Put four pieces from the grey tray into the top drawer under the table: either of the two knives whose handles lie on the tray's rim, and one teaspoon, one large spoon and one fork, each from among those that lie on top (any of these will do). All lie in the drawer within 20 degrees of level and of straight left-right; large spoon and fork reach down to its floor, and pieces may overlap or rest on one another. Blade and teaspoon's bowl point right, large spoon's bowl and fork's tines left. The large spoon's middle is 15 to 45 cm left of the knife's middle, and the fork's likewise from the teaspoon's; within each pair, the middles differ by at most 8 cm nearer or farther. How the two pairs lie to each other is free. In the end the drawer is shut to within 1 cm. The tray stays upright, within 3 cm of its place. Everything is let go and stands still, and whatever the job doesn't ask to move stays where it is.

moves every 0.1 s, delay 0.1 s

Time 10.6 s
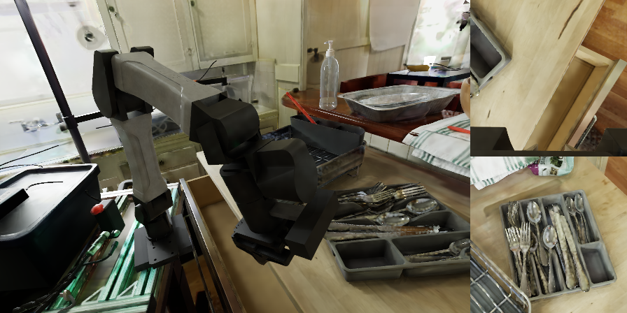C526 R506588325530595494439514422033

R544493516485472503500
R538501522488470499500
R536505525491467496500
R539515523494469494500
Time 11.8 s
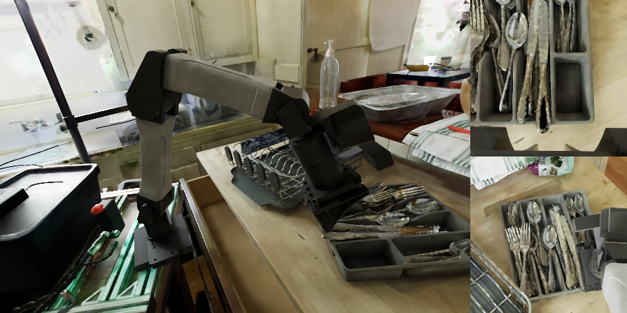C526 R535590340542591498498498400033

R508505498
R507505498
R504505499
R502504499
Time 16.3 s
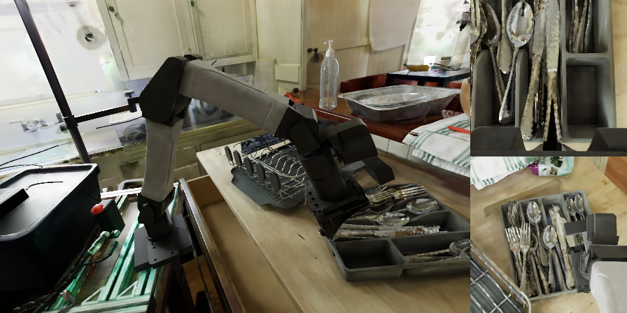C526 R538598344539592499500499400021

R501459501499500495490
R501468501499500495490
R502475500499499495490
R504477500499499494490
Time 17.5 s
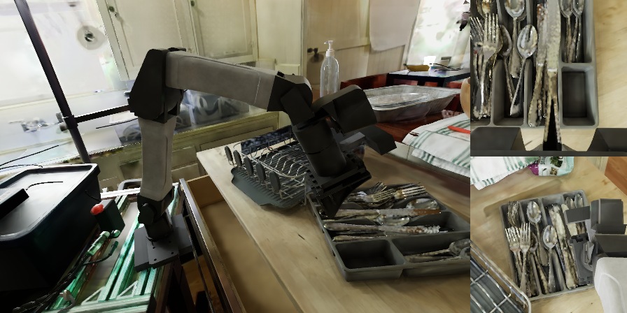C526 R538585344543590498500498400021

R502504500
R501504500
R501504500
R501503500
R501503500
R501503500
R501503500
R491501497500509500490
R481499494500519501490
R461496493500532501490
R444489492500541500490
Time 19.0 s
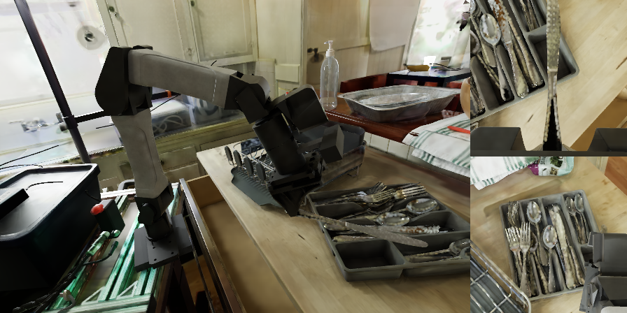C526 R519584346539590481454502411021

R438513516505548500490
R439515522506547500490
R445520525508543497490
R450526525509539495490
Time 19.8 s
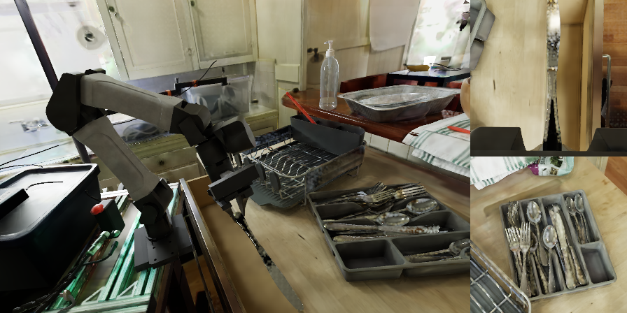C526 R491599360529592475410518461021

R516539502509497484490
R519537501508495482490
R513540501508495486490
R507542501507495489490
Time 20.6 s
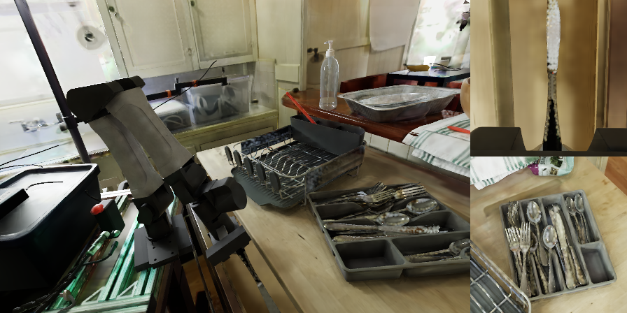C526 R489625361539592492412534466021

R497503500
R495504500
R492505500
R491505501
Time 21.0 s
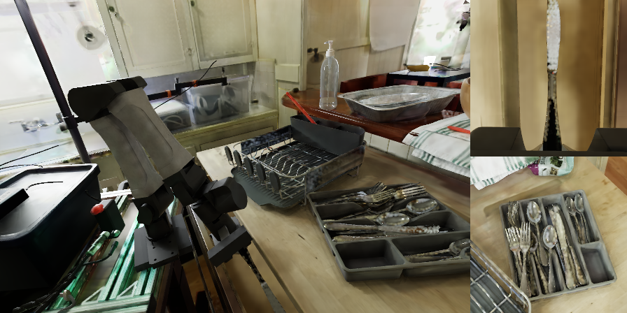C526 R491625361542590492414537466021

R491505501
R494503501
R497501500
hold
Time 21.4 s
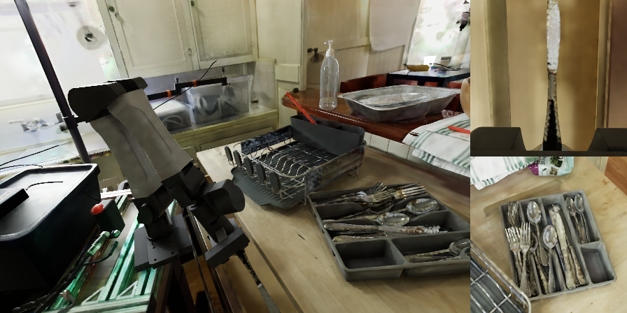C526 R489626362540591492413535465021

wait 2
R510505496498504495490
R520511494497508491490
R520519496497508493490
R518521499497508496490
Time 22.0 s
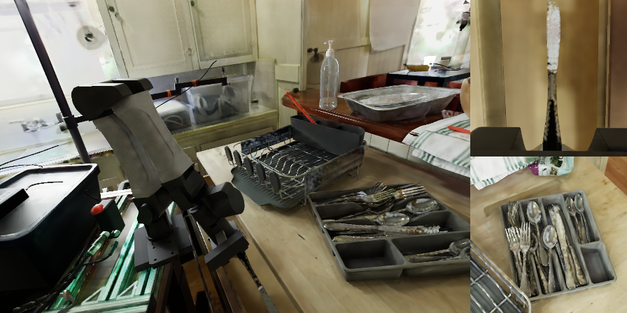C526 R489631361541591490412536468021

R518516500497506496490
R518512499497505496490
R517509498496504496490
R515509499496503497490
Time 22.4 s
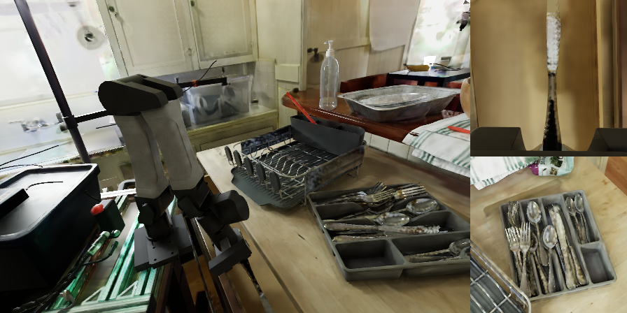C526 R491637363539591488411534470021

R515508499496503497490
R515508498496503497490
R516508497496503497490
R517509497496502497490
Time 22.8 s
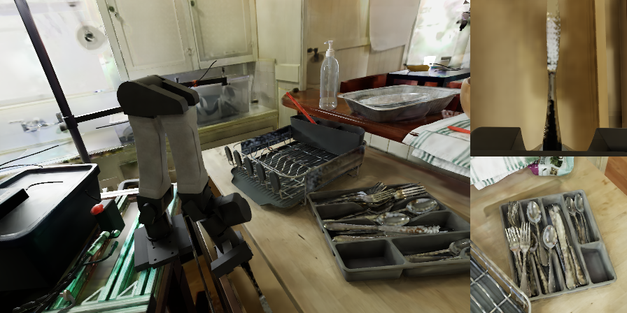C526 R491641363537592485410531470021

R517509497496502497490
R517509498496501497490
R517509499496501497490
R518510500496500497490
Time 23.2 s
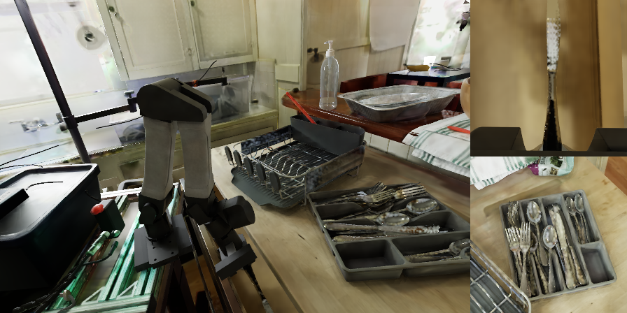C526 R493645363536592483410530469021

R518510500496500496490
R519511500495499495490
R518511500495499495490
R519511500495499495490
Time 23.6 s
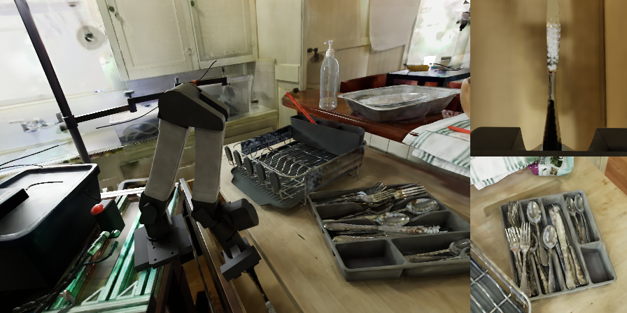C526 R494649364537591481410529466021

R521509500495498493490
R522509499496497492490
R511512499496497494490
R502516499496497497490
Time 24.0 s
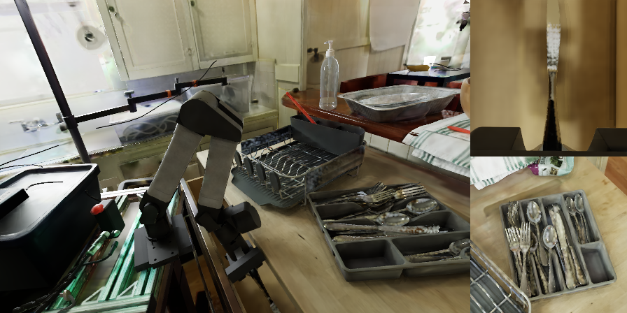C526 R497653364539590480412530463021

R501511499497498498490
R504505499498498498490
R506500499498499497490
R505500499
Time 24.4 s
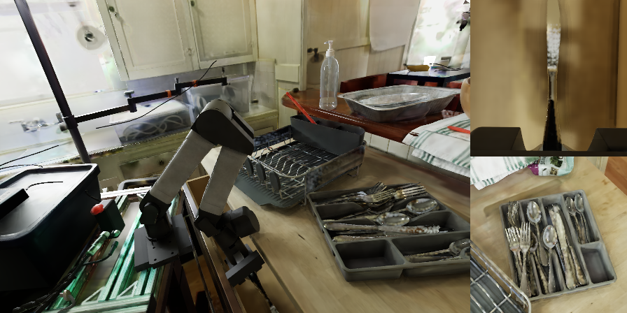C526 R496656364540589479413530461021

R503501499
R502502499
R501502499
hold
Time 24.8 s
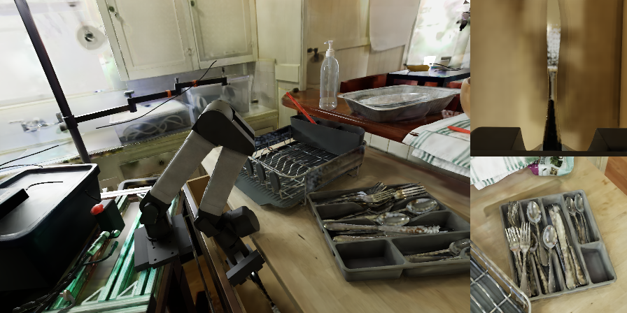C526 R497656364541588479414531460021

hold
R502500500
hold
hold
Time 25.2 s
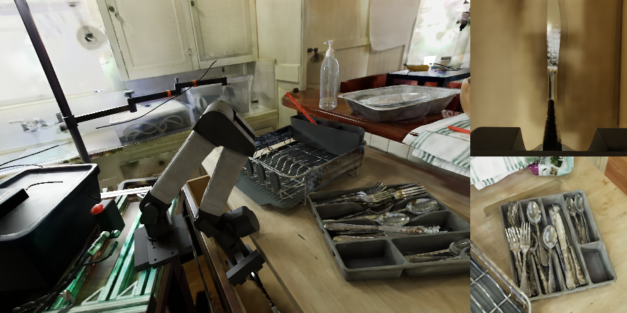C526 R497656364542588478414531460021

hold
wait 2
R500500501500500500514
R500500501500500500509
R500500500500500500508
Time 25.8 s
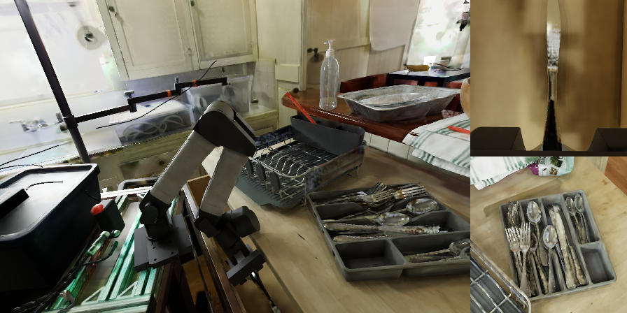C526 R497656364542588478414531459033

hold
R498501500
R498501500
R498501500
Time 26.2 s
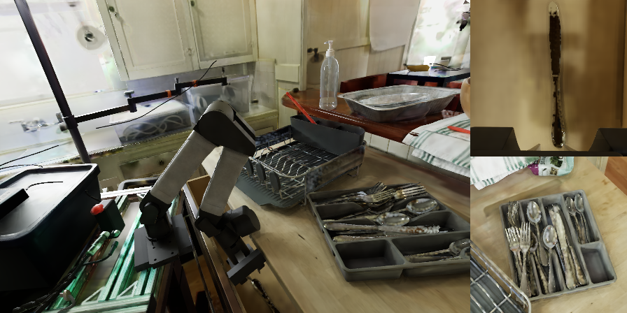C526 R498656364543588478414532459027

R491497501502503505500
R484493501504505509500
R483488500505505508500
R485483499505505506500
R484484500506505505500
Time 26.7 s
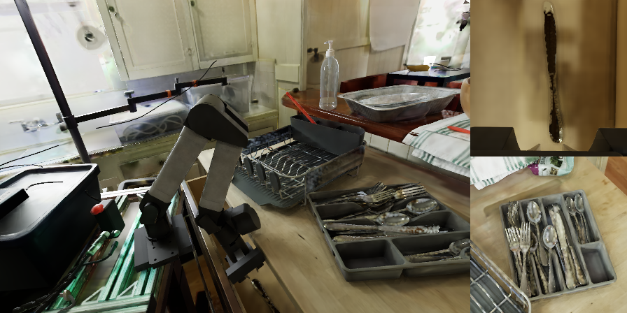C526 R496653363539590478412529463027

R485484502507504505500
R485484502507503504500
R484484502507502503500
R482484503507501503500
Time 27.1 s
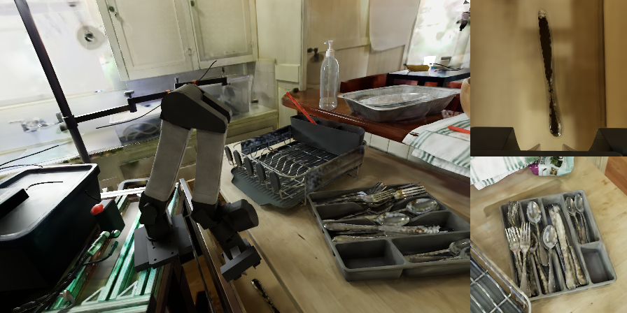C526 R494648362538590480410530467027

R481485504507500504500
R479485505507498505500
R477486507507497506500
R470483508508494507500
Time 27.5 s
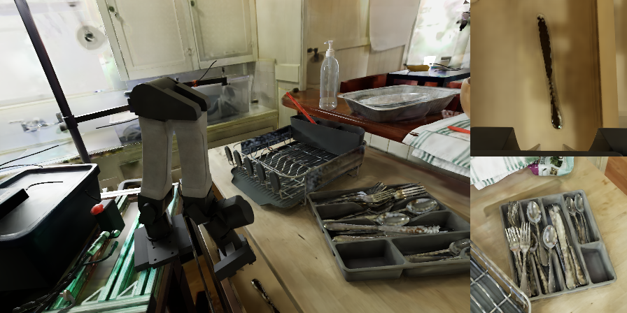C526 R493642362538591484410532470027

R465480508509493508500
R460476505508493510500
R457475504507494512500
R458469502499499516500
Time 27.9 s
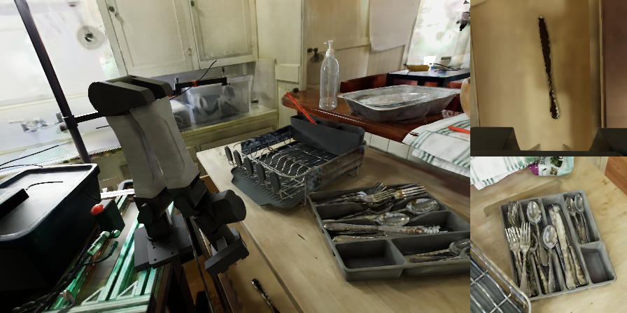C526 R487632360538592488411533469027

R463461498492505519500
R476445496484506517500
R483435492479507516500
R498431492479496513488
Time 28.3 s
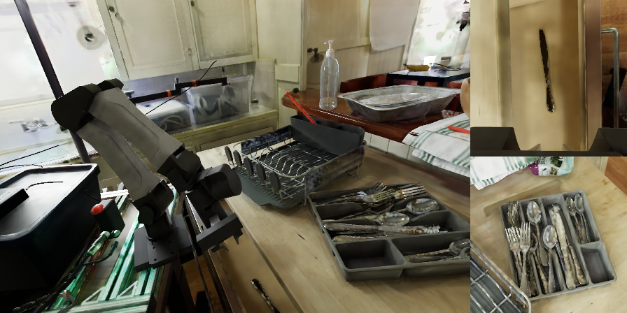C526 R487614360533591477410524464027

R511431492479486512488
R528446490484473510494
R540459490487462509506
R541474489491457510500
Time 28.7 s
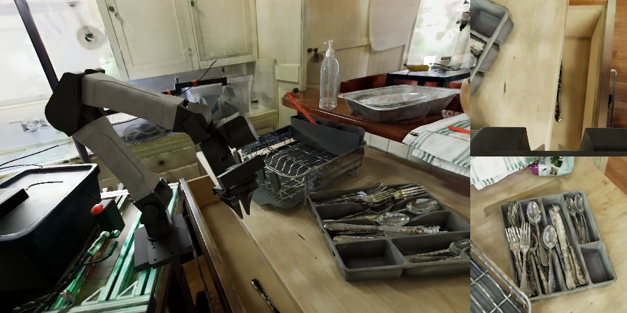C526 R497594358535588468416514447016

R541479490494456510500
R549479495497456507500
R555479501498457506500
R564484514502462504500
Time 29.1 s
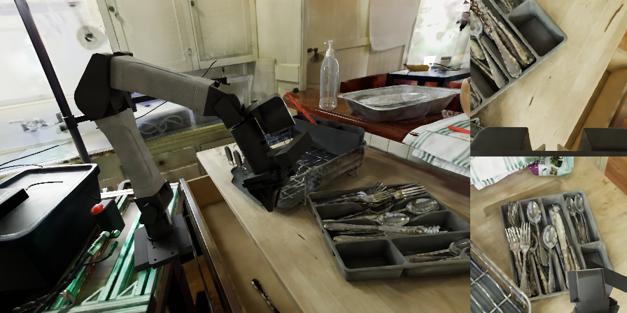C526 R516586354539589477446502416015

R570488525505467503500
R568497538509476502500
R565503549511483502500
R560509554512488501500
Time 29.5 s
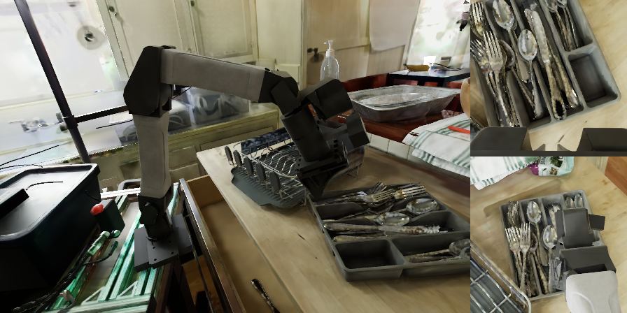C526 R543584361544590492470507405015

R559511553512492501500
R550519540510495500500
R542525528507497500500
R525528515504499502500
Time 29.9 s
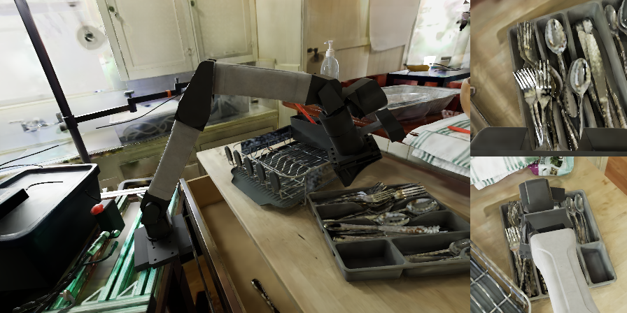C526 R561589373546589503479514403015

R518526507503500502500
R510514505
R507503505
R506496505
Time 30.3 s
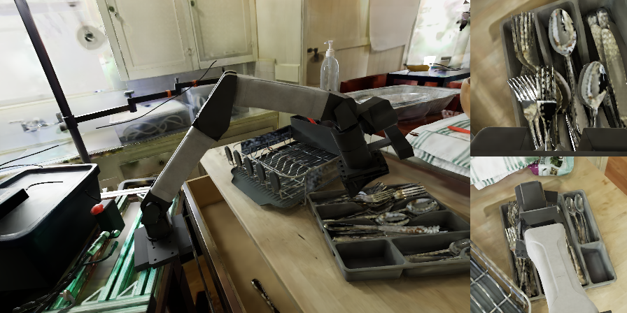C526 R565598374542591504478514403015

R506494505502500498500
R504496505
R503497505
R501500504
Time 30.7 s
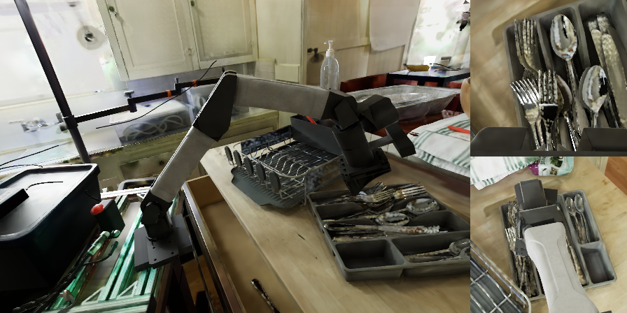C526 R566597375544590504479515403015

R500501503
R500501503
R500501502
hold
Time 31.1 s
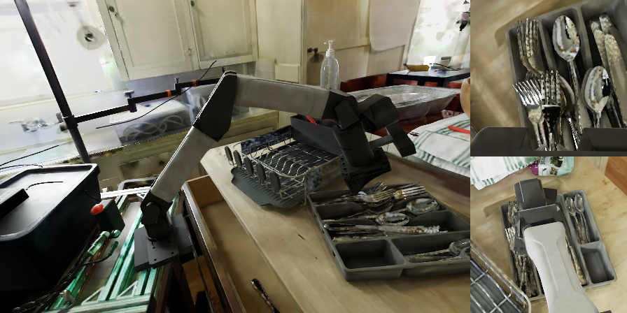C526 R567597376544590506479516404015

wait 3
R499506499
R499510499
R498512499
R498515499
R497517499
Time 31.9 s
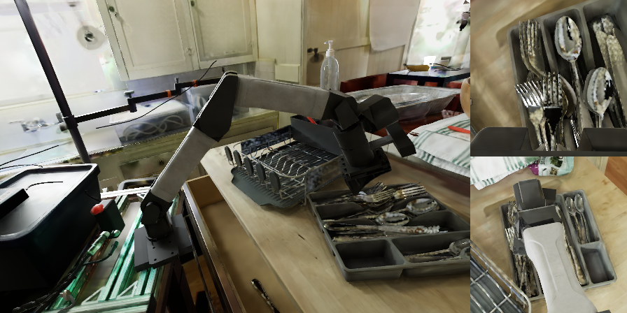C526 R567598376544590506479517404015

R498514499
R498515499
R498516499
R498515499
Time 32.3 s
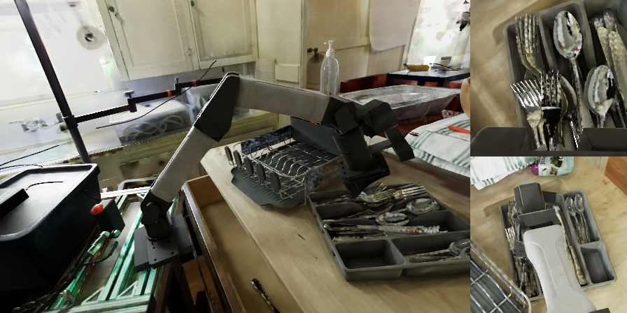C526 R567601376544590506479517404015

R498512499
R498509499
R497508499
R497507499
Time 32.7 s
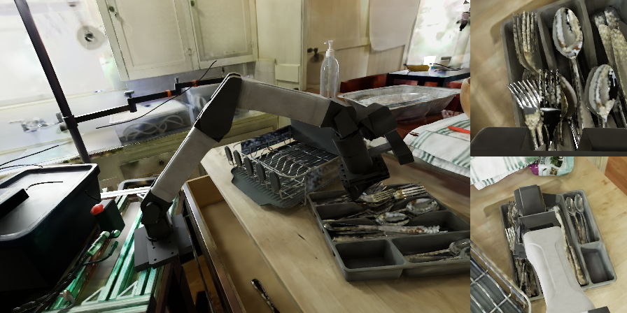C526 R567602376544589506479517404015

R497507499
R497505499
R498503499
hold
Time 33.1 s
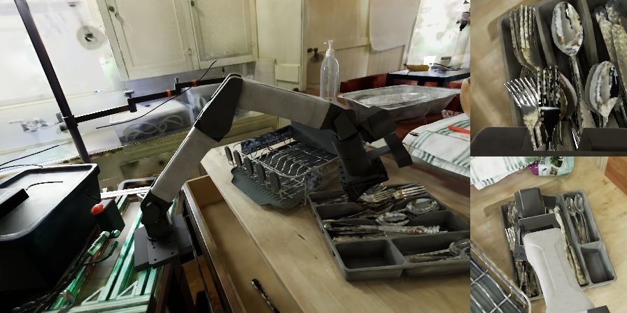C526 R567603376544590506479517404015

R499501498
R499501498
R499500498
R499500498
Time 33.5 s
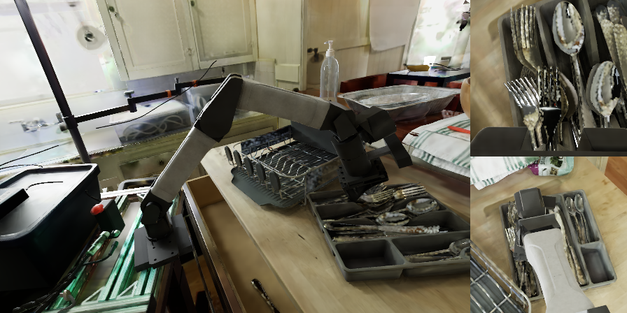C526 R567604376544590506479517404015

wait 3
R499500499500500500486
R499500500500500500486
R499499500500500500494
R499499500500500500494
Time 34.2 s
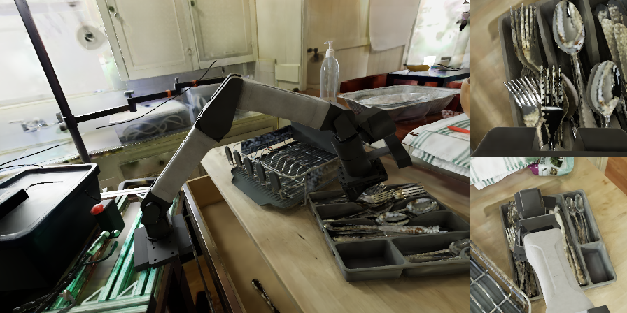C526 R567604376544590507479517404007

R499499499500500500494
R501493499
R503487498
R507476494
R510466491
R514460486500500498494
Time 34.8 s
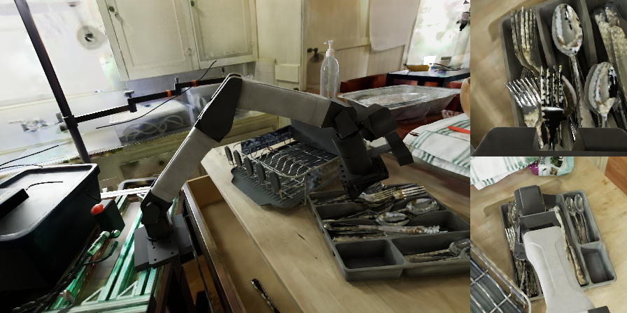C526 R567601376543590506479516404007

R513461482
R507471485
R503481489
R496492496501498504494
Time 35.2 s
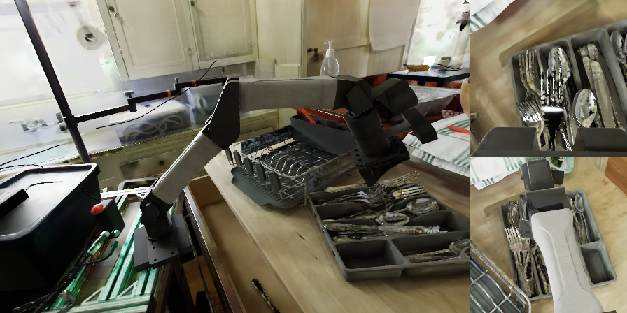C526 R574587369548588504478516404007

R495497500501498504494
R495499502501498503494
R499497502
R502495502
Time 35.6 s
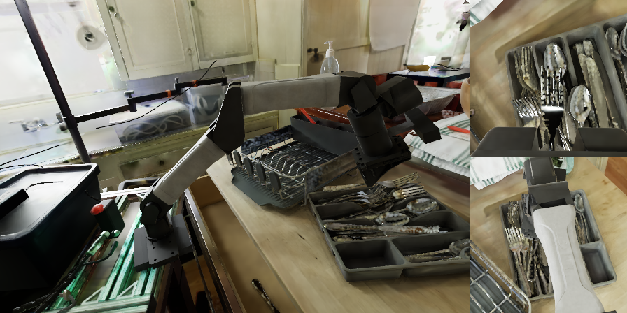C526 R572588369544590504478515404007

R504495502
R504494502502499498494
R504495502
R502497501
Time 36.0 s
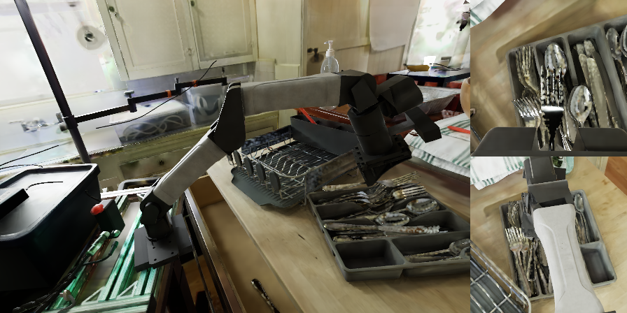C526 R572587369544589505478516404007

R502498500
hold
hold
R499502499
